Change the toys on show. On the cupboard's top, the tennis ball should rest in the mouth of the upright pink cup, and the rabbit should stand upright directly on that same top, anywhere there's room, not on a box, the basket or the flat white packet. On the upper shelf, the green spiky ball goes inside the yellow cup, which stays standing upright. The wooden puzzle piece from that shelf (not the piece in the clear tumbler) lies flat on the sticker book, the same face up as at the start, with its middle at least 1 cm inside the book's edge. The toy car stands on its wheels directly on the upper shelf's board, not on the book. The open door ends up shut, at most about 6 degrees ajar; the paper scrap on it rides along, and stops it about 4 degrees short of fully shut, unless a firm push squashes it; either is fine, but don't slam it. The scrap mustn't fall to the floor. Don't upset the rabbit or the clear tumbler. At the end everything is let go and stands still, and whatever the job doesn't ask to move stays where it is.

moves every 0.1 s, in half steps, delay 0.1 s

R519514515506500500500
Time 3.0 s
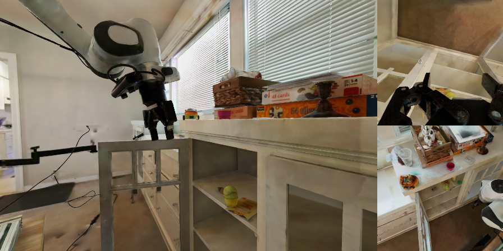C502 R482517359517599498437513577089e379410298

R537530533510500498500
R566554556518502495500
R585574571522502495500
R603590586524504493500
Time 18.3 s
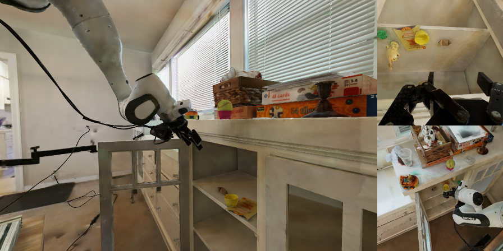C502 R508534413550576542445491583077e416417333

R548702570500516492500
R561688576500516490500
R579664579500512490500e551666642
R595644579498510490500
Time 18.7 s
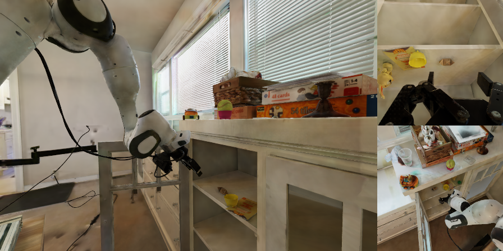C502 R510563420553576537450493586077e428435354

R613608580496506490500
R621582584494504490500
R625550580492500496500
R623524578492498498500
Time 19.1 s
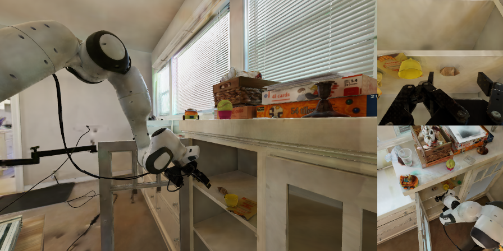C502 R522579429556576533452497587077e432452367

R592510557
R559508538
R531514523
R516518513
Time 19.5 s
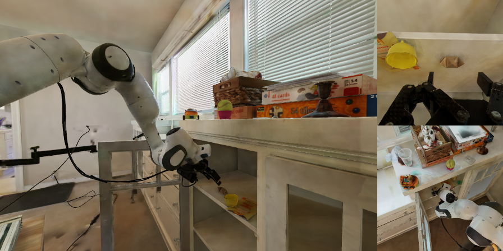C502 R534579437556577532451499587077e434460370

R512518508
R512516506
R510512506
R508506504
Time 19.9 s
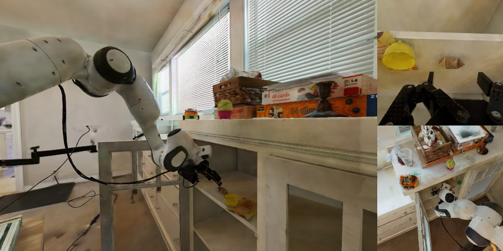C502 R535580437556577532451499587077e434461371

R504502502
hold
hold
hold
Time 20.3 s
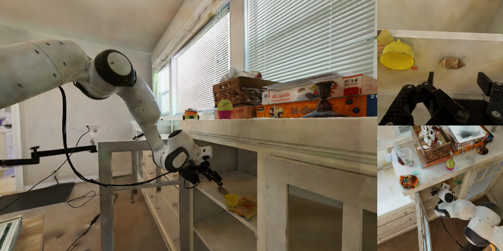C502 R536581438556577531451500587077e434463371

hold
R514522510
R531544519
R543560529
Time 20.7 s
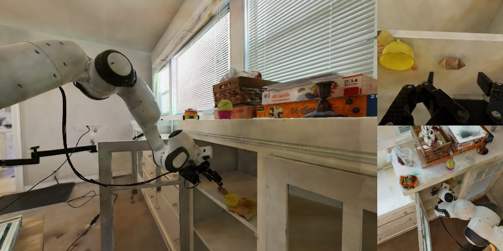C502 R536582438556577531451500587077e435465372

R553572532502502500500
R553568530
R551558528504504498500
R539538521506504498500
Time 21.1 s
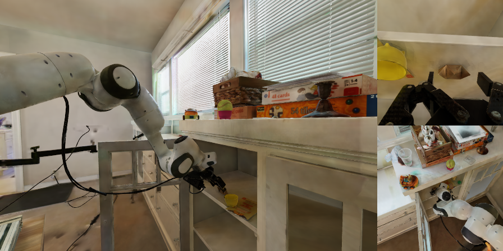C502 R541591442555578530450502587077e437474373

R527520515506504498500
R516510509506504500500
R512502506504504500500
R510500504504504502500
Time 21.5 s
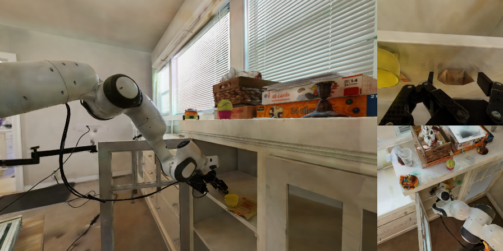C502 R544594444556577531450502587077e438481374

R508500500504504502500
R506502500
R504504498
R500504500
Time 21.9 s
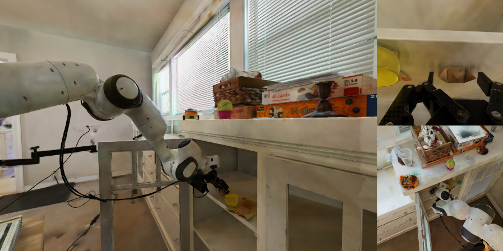C502 R545594444556577531452501587077e438481374

R498504502
R496502504500500500460
R498500504500500500460
R498500502500500500460
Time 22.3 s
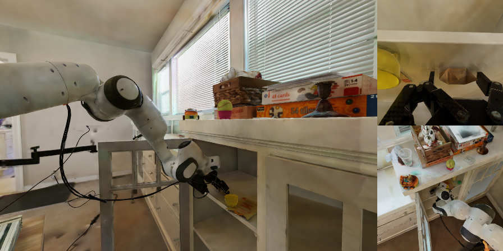C502 R545595444556577531452500588069e438482373

R498500502500498500460
R498500500500500500460
R498500500500500500460
R500500498500500500460
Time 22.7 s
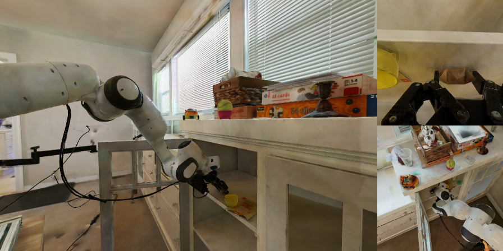C502 R545594444556577531452500588061e439482373

hold
R496488496
R494476494
R537446465504508488490
R582416433507516476490
R608420384507528476490
R615440348505538480490
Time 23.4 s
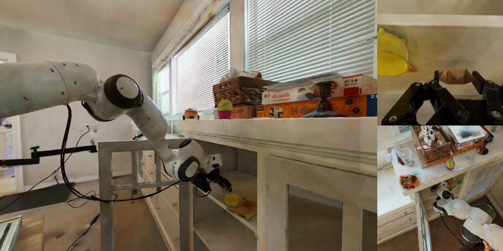C502 R552589440562572530455501589061e439481373

R577482343502544500490
R541512354499544516490
R509532406497532520490
R494536450497518518490
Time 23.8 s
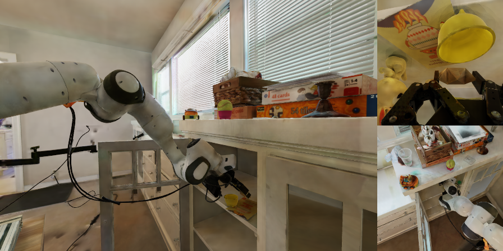C502 R565587418567572517474501597061e442481371

R489530480498510510490
R492526492500506506490
R498520496
R502514498
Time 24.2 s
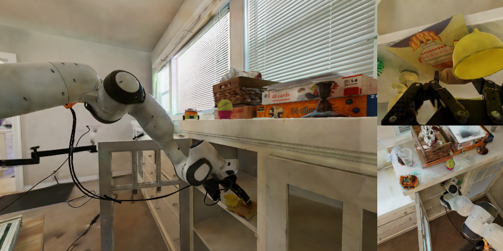C502 R564593414563577513479500598061e442481371

R504506500
R506500500
R504498498
R504498498
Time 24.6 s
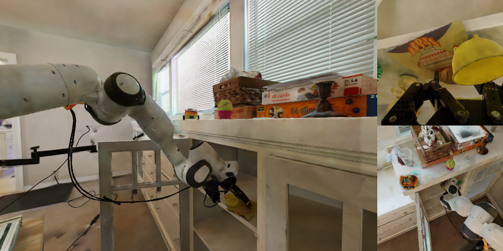C502 R564594414562577513479500598061e442483371

R504498498
hold
R502498498498498498514
R502498498498498498513
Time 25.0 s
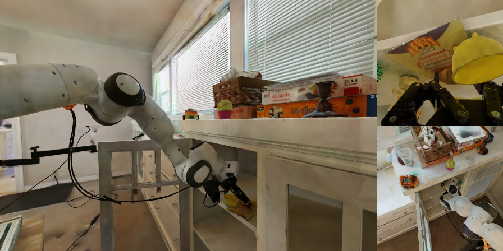C502 R564594414563577513481499598061e442483371

R500498498498498498513
R500498500498498498506
hold
hold
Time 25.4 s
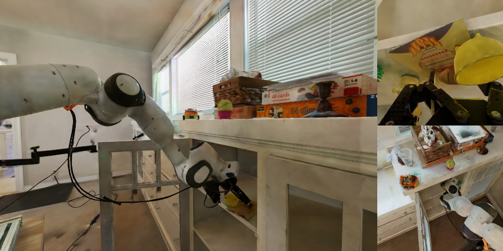C502 R564594414563577513480500598074e442483371

hold
hold
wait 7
R492488496
R482478495
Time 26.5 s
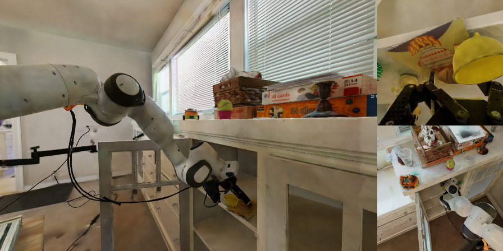C502 R564594414563577513480500598074e441483371

R468464491
R454450488
R444426496510502496500
R438408502522504489500
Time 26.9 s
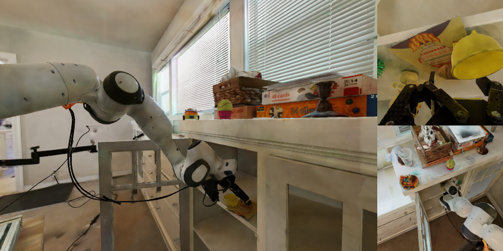C502 R563590414565574514480500598074e441480371

R428402489530500493500
R421404473532496499500
R422400447530488509469
R424390431529484517469
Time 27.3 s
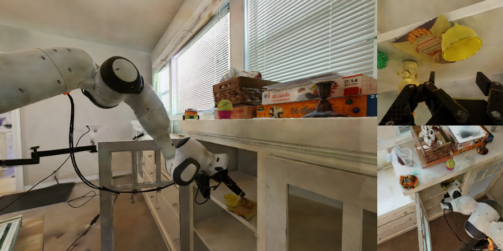C502 R557580414571567523480487597072e443468366

R421382417525482527472
R411380411521482533482
R401382413511484540491
R393392416502488544500
